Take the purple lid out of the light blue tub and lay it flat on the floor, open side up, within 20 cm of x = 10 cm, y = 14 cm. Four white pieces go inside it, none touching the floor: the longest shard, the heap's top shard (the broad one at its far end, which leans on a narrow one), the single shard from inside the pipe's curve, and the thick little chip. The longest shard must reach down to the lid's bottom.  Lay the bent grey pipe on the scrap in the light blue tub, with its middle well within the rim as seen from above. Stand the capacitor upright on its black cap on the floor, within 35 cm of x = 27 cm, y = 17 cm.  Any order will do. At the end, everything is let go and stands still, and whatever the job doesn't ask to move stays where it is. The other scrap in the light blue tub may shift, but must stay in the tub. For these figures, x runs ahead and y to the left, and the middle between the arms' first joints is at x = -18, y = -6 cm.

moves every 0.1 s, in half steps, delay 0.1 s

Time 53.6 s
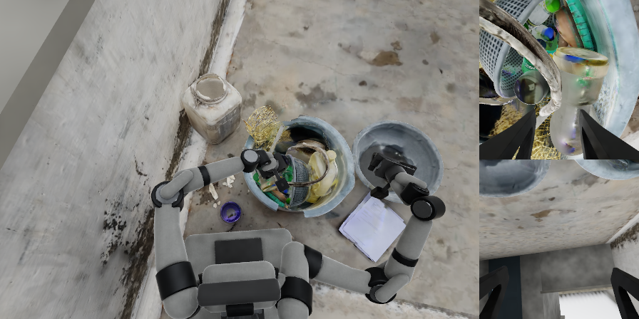C569 R630722334518564575407487534089e605727231 L534764334519598502412518457039e449687290

L447490482506474502500
L447486490508472503500
L441488480508468503500
L453492479506476502500
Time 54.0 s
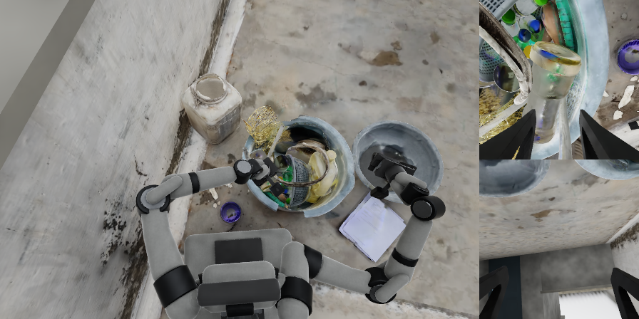C569 R630722334518564575407487534089e605727231 L524762328516598507421518441039e441682285

L449498490506472500500
L437504488506464502500
L451506489502476502500
L456510499502476502500
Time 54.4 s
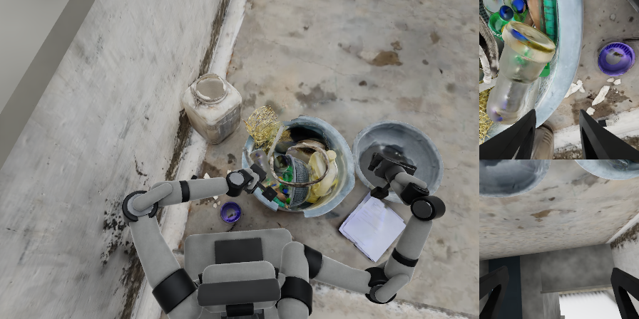C569 R630722334518564575407487534089e605727231 L513762323513599512434517427039e434678280

L446520498504466502500
L458518497502476502500
L460526501500478502500
L452536505500470502500
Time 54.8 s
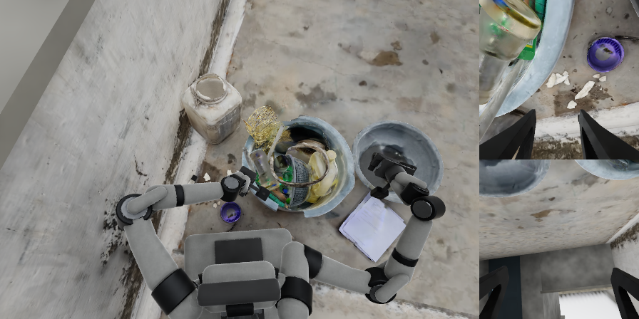C569 R630722334518564575407487534089e605727231 L505765322509599514448517416039e431678278

L456534503498474502500
L458536501498474502500
L451538507500468502500
L458532505500476502500
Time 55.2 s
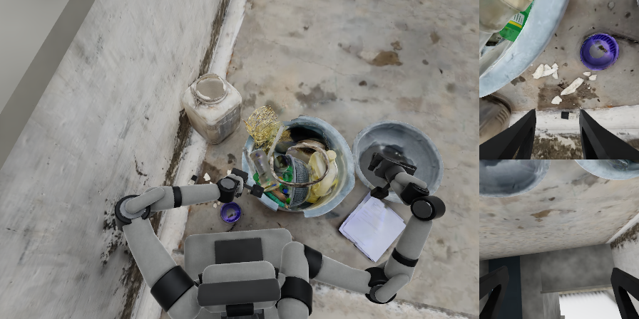C569 R630722334518564575407487534089e605727231 L497772323505599514464515408039e428682278

L455538507498474500500
L449544513500466500500
L455536511500472502500
L463534519502474498500
